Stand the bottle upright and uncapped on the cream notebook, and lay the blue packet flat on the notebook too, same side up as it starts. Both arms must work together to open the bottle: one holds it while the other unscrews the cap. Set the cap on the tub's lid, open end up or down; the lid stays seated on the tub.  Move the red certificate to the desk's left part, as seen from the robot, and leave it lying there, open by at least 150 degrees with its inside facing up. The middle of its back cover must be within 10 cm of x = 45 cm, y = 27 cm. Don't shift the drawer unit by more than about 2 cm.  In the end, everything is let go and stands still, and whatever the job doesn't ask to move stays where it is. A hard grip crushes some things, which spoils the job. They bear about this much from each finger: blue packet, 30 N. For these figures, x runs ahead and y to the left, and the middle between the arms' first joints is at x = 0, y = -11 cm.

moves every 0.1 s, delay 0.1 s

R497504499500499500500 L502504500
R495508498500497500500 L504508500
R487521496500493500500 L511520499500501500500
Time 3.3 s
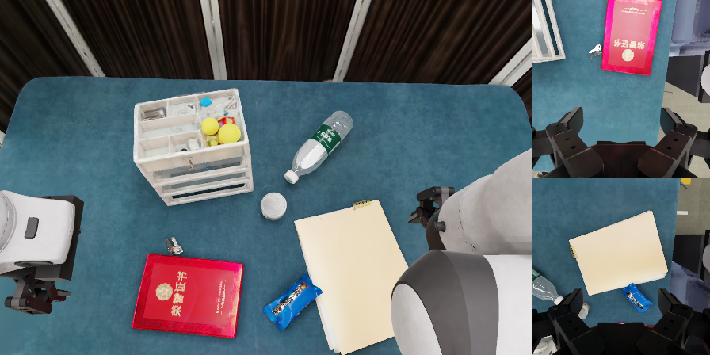C569 R561634275500600503498503400085e561552154 L433638271501600499503499400085e436551155

R480533493500489500500 L517532499
R470548489499485500500 L526547498500503500500
R463558487499482500500 L532558497
R460564485499480500500 L536563496500502500500
R459567485499479500500 L537565495500502500500
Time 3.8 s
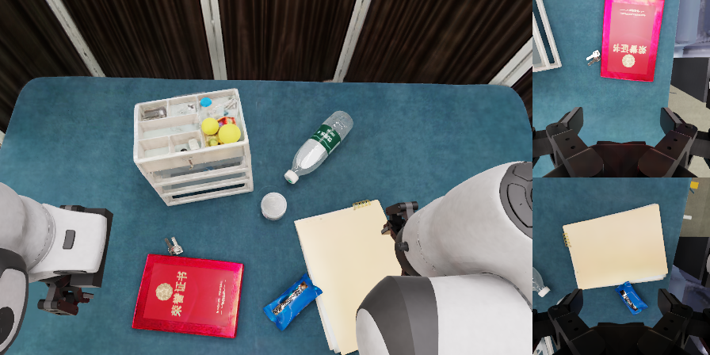C569 R554646272500600503512503401085e563551156 L439649271501600500499500400085e436549157

R459567485499479500500 L536565495500502500500
R459567485498479500500 L536565496499502500500
R459567485498479500500 L535565496499502500500
R460567485498479501500 L536566496
R460567486497479501500 L536566496499501499500
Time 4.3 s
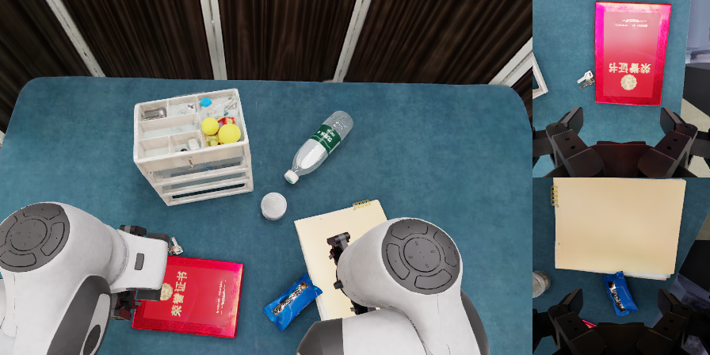C569 R538671267500600503539503408085e563547168 L452673270500600501494501400085e437545173

R460568485497479500500 L536567496499502499500
R463563487497480500495 L533562496
R466559488497482500495 L531557496498501500500
R474546491497487500500 L524544497
R482534493497491500500 L518533499
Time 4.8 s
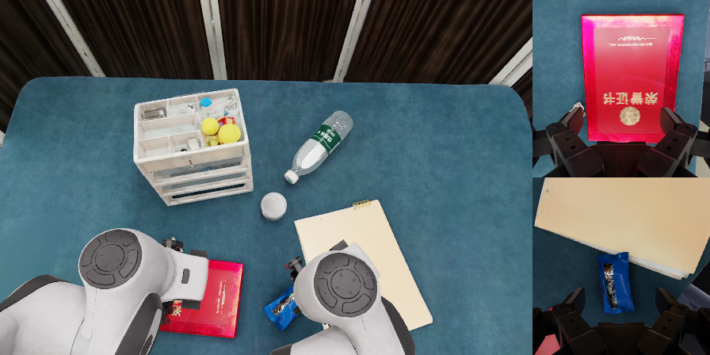C569 R527689263500600502557502418080e559543187 L462691268500600501490501400085e440543192

R488521498498494500500 L512520502
R492511501499496501500 L508512503
R494506502499497501500 L505507503
R495504501 L504505502
R496504500 L503504501
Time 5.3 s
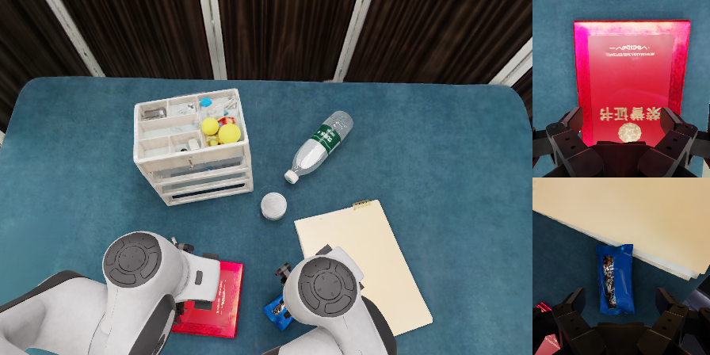C569 R524695261500600501562500421080e555544197 L465697268500600500490500400085e442545202

R496504499 L503504500
R497504499 L503504500
R497503500 L503503500
R498502500 L502502500
hold
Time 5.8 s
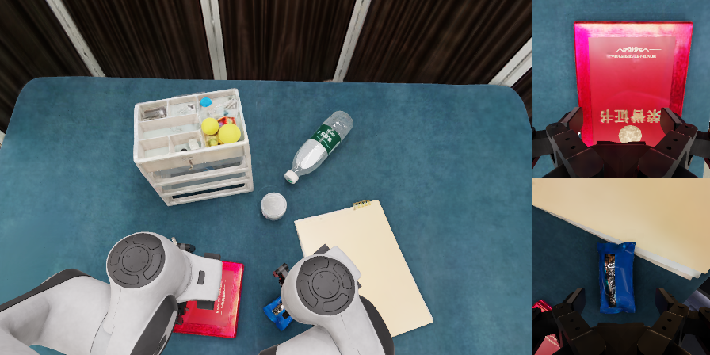C569 R523696261500600500563500422080e554544198 L466698268500600500491500400085e442545203

hold
hold
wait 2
R500505501 L499506500
R500510502 L499512500
R499518503500499500500 L498524499
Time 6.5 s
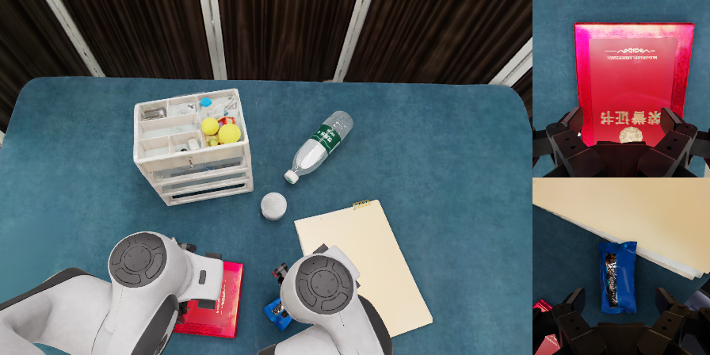C569 R522696262499600500563500422080e554544200 L466698268500600500491500400085e442545205

R499526503 L496534499
R500530502 L494532499
R500532502 L494527499
R501532503 L495520501
R502530503 L497514503
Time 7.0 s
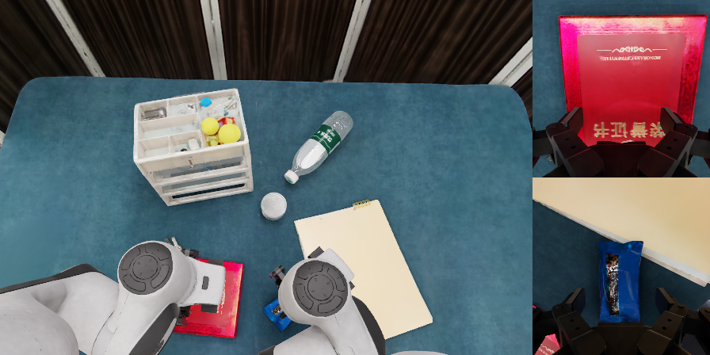C569 R522705262499600501565501424080e550547211 L466707267500600500490500400085e443548216

R502522503 L498511504
R501514503 L499511503
R499507502 L499511502
R498502502 L499511502
R498500501501501499469 L499511501
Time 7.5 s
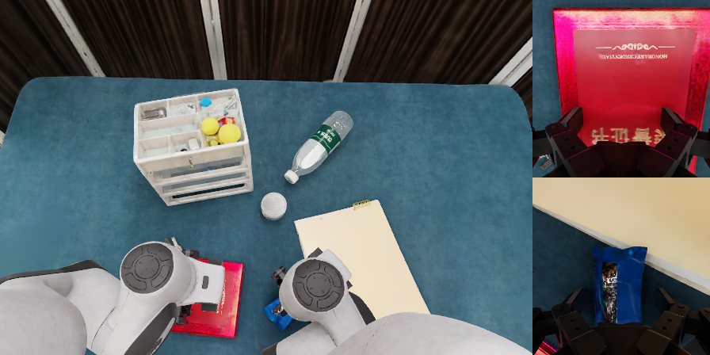C569 R522710262499600499565500424080e547550219 L465710268500600500491500400085e443550221

R499500501501501499469 L499513501
R499500500501501499473 L499513501
R499500500500501500482 L499512501
R500500500500501500492 L494512499
L489511497
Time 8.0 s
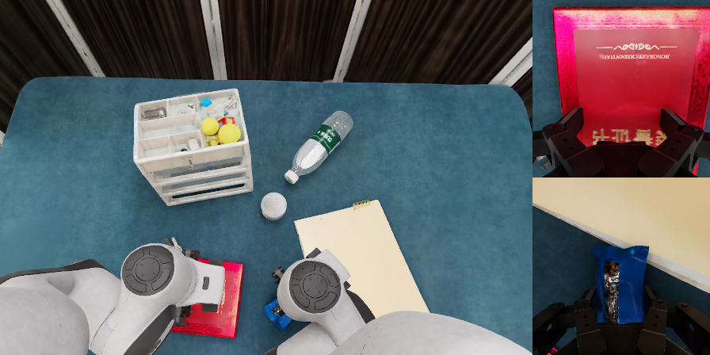C569 R522710262500600500564500423049e547550219 L465711268500600501491501400085e444551222

L480510495
L471510492
R500495500 L459509492
R500489500 L450509490
R500477500 L445508490
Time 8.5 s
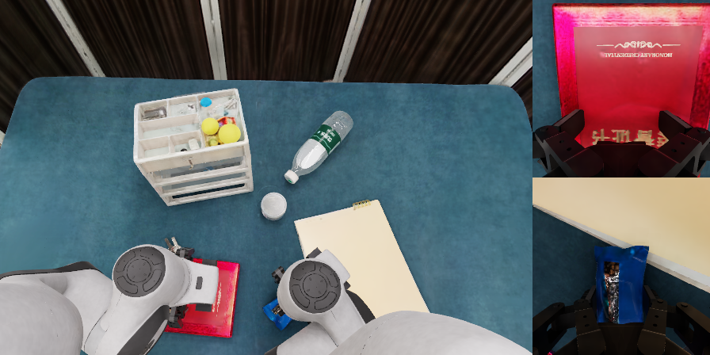C569 R522710263500600500564500423049e547549217 L460712268500600502492502400085e442551223

R501464499 L444507490
R503459499 L445505490498502500500
R504457499 L447504490498503500500
R506467497 L449504490498503500500
R507479494 L451503490
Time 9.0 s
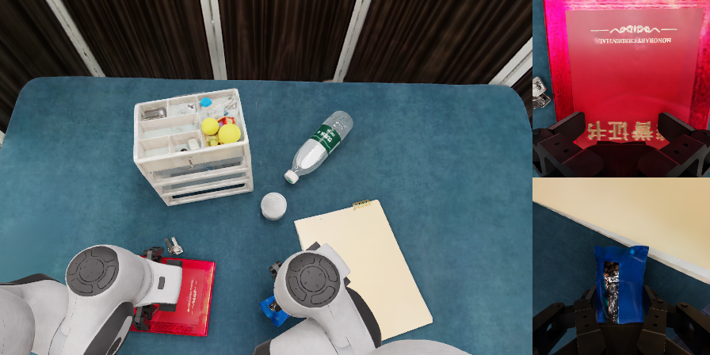C569 R520700264500600501562501422049e550546209 L443713268500600501492501400085e435551224

R508488492 L464503490
R508494491 L476502491
R507496492 L486502491
R506496493 L491502492
R505496495 L492495492
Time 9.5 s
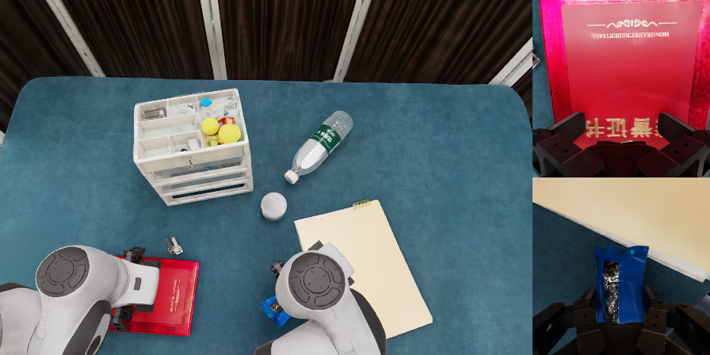C569 R521698263500600501563501422049e552545204 L436713268500600501492501400085e431551223

R504496497 L492487492
R502497498 L492478493
L492469494
L491469501494502496490
L489471506490503493490
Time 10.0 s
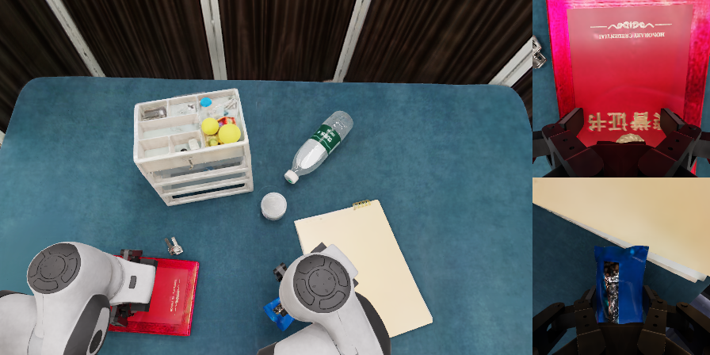C569 R522697262500600500564500423049e553544201 L435708268502600499492499400082e430549218

L489476516485505487480
L490480526482505483487
L492485533481505480477
L493489536480504478486
L497496530483503481483
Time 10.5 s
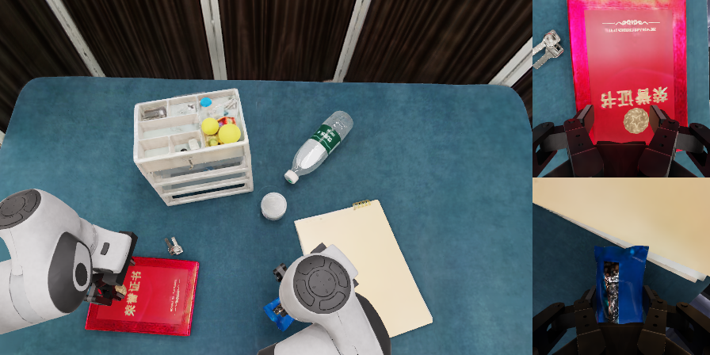C569 R522697262500600500564500423049e553544201 L430700274517596477486480403053e429548216

L500500525487502484492e466520537
L504503516492502488500e475516526
L505502509495502492500
L505500504497502495500
L504497502498503496500
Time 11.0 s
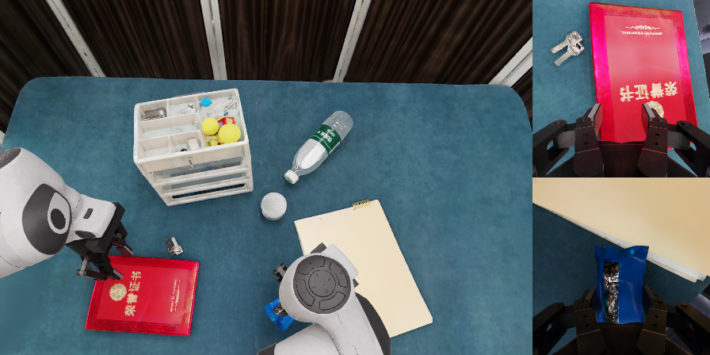C569 R522697262500600500564500423049e553544201 L429701280528591468483472406045e421553224

L504495501499503497500
R499501502 L503494501499503497500
R499500502 L502495501
R499500502 L501497501
R499500502
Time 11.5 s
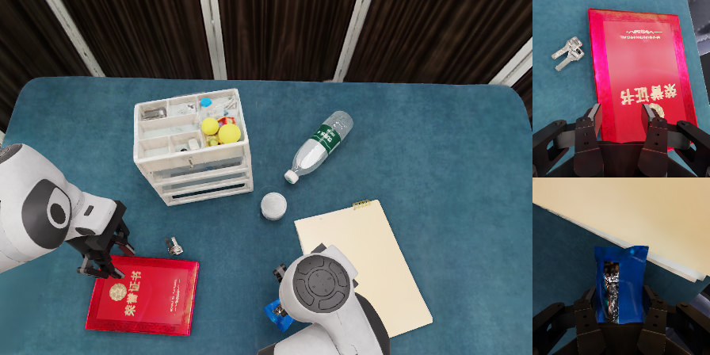C569 R522697262500600500564500423049e553544201 L430701280529589466480471406045e421553225

hold
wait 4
R507500502
R513499504
R532499508
R549499512
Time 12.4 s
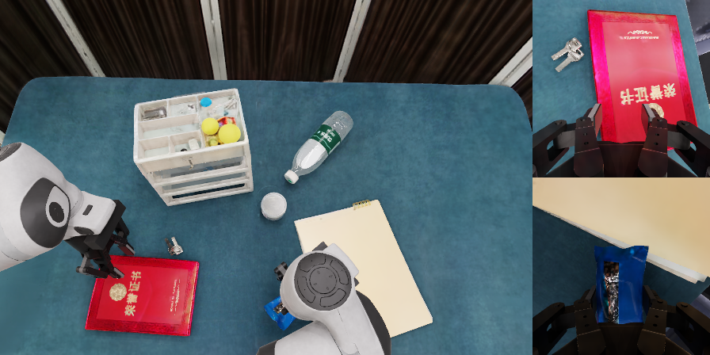C569 R524697263500600500563500422049e554544202 L430700280530589466480471407045e421553225

R564498514
R573497514
R572498513
R569498511501497500500
R555501508501497500500
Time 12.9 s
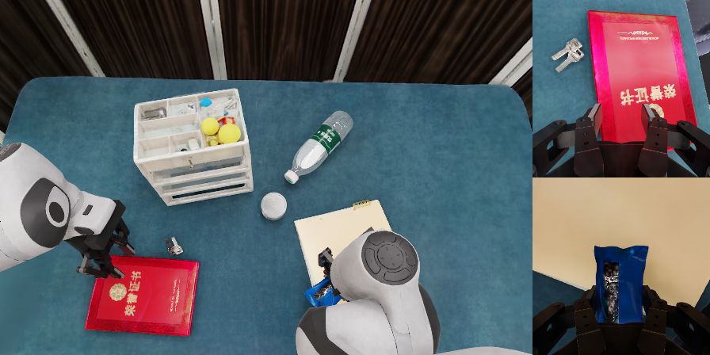C569 R546698270499600499561500421049e558544204 L430700280530589466480471406045e420553225

R542505506501496499500
R526513504501496499500
R516521503500496499500
R508526502500496499500
R504528501
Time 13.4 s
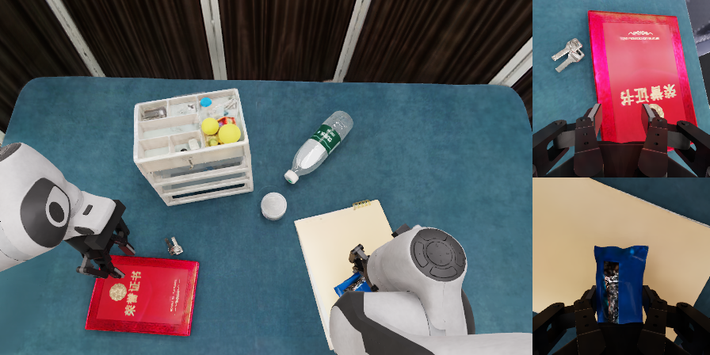C569 R560701271500600501562501422049e560545209 L430700280530589466480471406045e420553225

R502525502
R500520502
R498514502
R498510502
R498506502
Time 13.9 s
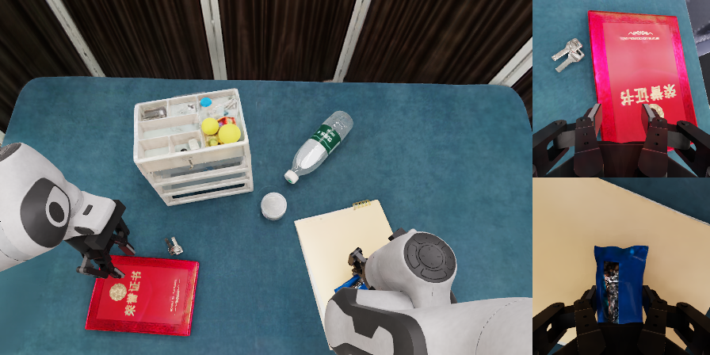C569 R561708271500600500562500422049e559548219 L430700280530589466480471406045e420553225

R499503502
R499501502501498501529
R499500502501498501529
R499500501501498500526
R500500501500499500517
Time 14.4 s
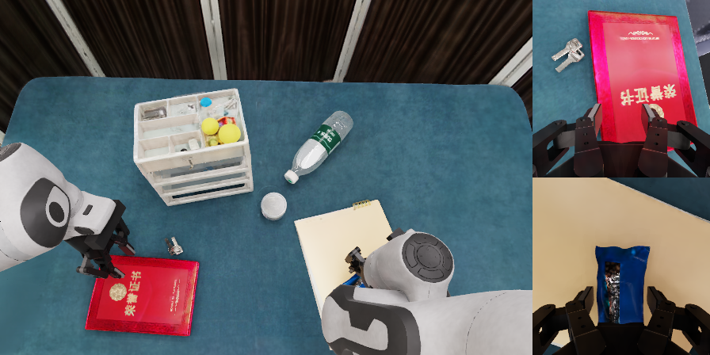C569 R561709272500600500563500422070e559549220 L430700280530589466480471406045e420553225

R499500500500499500508
hold
hold
hold
hold
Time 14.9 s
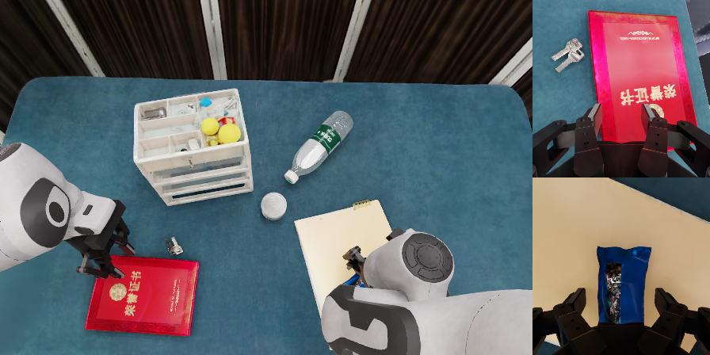C569 R561709272500600500564500423079e559548219 L430700280530589466480471406045e420553225

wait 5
R500485500
R500470500
R492456499499503501500
R482444499498507502500
R454451498495514505492
R430462496493519507492
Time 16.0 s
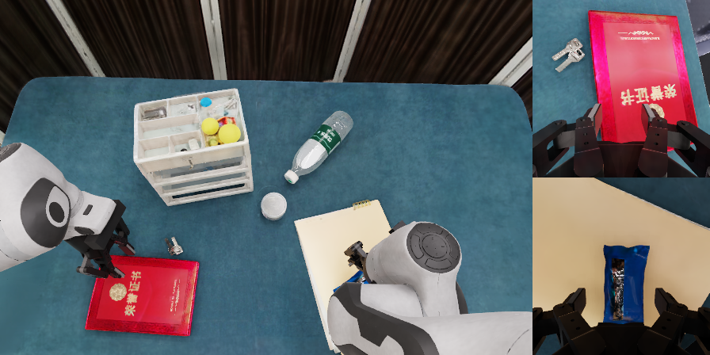C569 R559701273499600498562499422077e560546211 L430700280530589466480471406045e421553225

R411475494491523509489 L500500501500499501500
R401486493489525510494 L501500502
R401493491488526510488 L501500502500498501500
R404497490487525509492 L502500502
R406501488487524508477 L502500503499497500500
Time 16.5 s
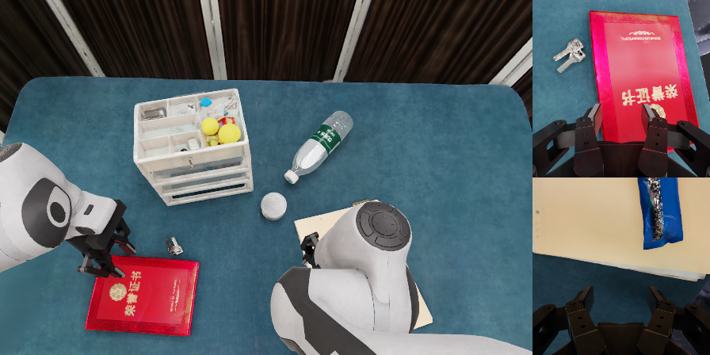C569 R528692272486599491540498408059e556544203 L430700280530589466480472406045e421553225

R406504485487523508482 L502500503499496500500
R406507482488522507469 L502500503499496501500
R407509479488520507478 L501500504499496501500
R415510479490518506469 L501500503499497501500
R423510482491516505478 L501500503499497501500
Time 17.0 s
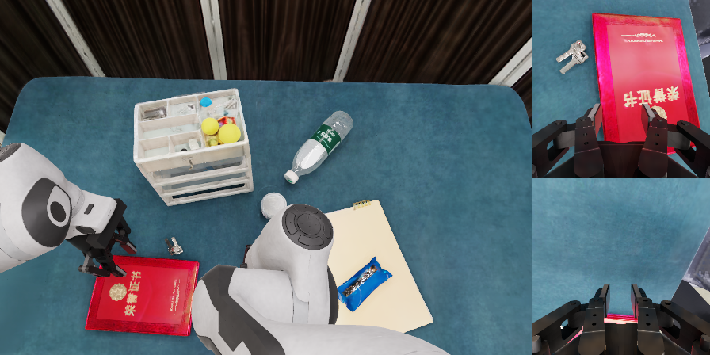C569 R490694264472594483515487402017e546547210 L431700281531589467481472406045e421553225

R441512488494513503483 L501500503499497501500
R455514493495511503492 L501500503499497501500
R469518497497509502500 L501500502
R478522499498507501500 L500500502
R485524500499505501500 L500500502
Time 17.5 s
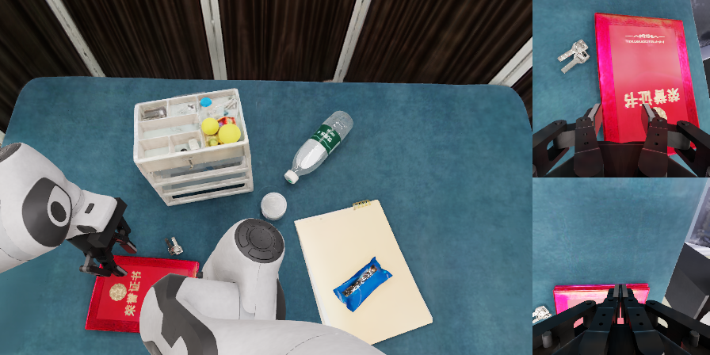C569 R474699260467592481504481402002e538551217 L431700281531589467484471406045e421553225

R489524501499503501500 L500500502
R492517501
R494510503
R494503503
R494499503
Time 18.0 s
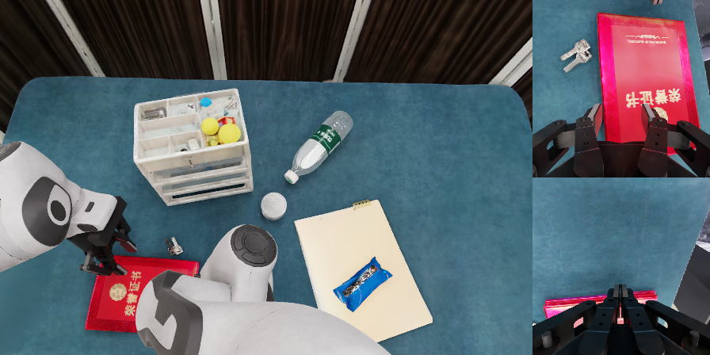C569 R473705260466592480502480402002e534554222 L431700282531589468484471406045e421553225

R495497503
R496497502
R497498501
R498498500
hold
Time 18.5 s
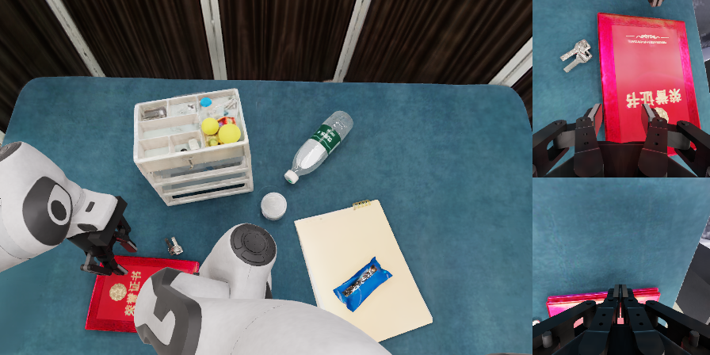C569 R472705260465592481502480402002e534555222 L431701282531589467484471406045e420554226

hold
hold
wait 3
R501501500500500497499
R502503500500501495499
R502506500500501492499
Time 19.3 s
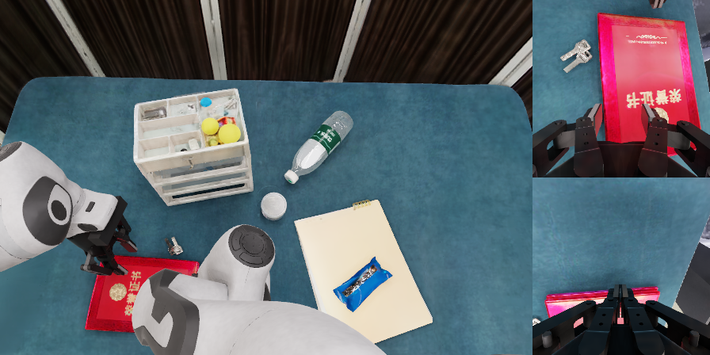C569 R471705260466592481502481402002e533555222 L431701282531589467484471406045e421554226

R502508500499501489499
R502509500499501489499
R501510501499502489499
R501509501498502492499
R501508501498502494499
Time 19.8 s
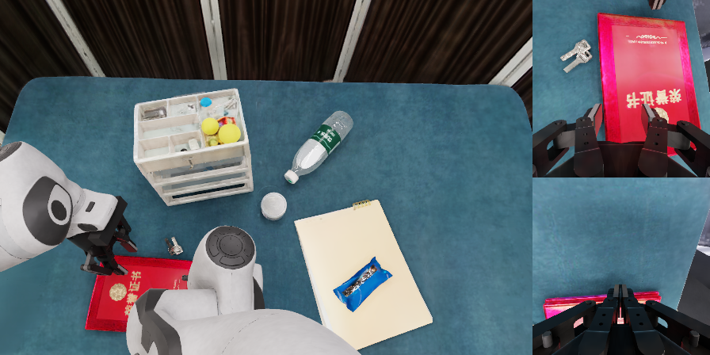C569 R471706260475595482500481402002e531555221 L431701282531589467484471406045e421554226

R502507501498501496499
R502506501498501497499
R502505501498501498499
R502504501498501498499
R501504500
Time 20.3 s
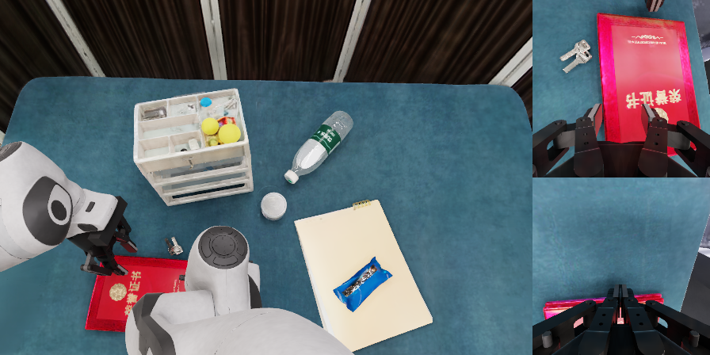C569 R472707260477596482499481402002e530556221 L431701282531589467484471406045e421554226

R501503499
R500501499
hold
hold
hold
